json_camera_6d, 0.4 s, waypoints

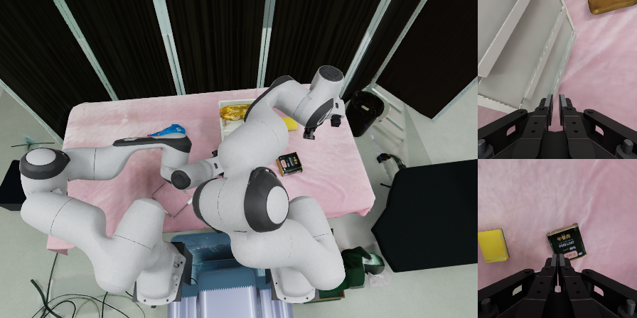R 259 -94 1073, 1 44 90, -8 89 -44, 1. L -44 12 1221, 46 -18 87, 38 92 -1, 10. Camera 1145, 1 -47 -88
{"right": {"position": [0.259, -0.094, 1.073], "rotation": [0.997, 0.070, -0.043, -0.082, 0.894, -0.441], "gripper": 0.001}, "left": {"position": [-0.044, 0.012, 1.221], "rotation": [0.799, -0.338, -0.498, 0.382, 0.924, -0.014], "gripper": 0.010}}

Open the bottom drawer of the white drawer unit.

{"right": {"position": [0.267, -0.096, 1.074], "rotation": [0.987, 0.137, -0.081, -0.159, 0.881, -0.446], "gripper": 0.000}, "left": {"position": [-0.043, 0.010, 1.233], "rotation": [0.798, -0.337, -0.499, 0.381, 0.924, -0.014], "gripper": 0.010}}
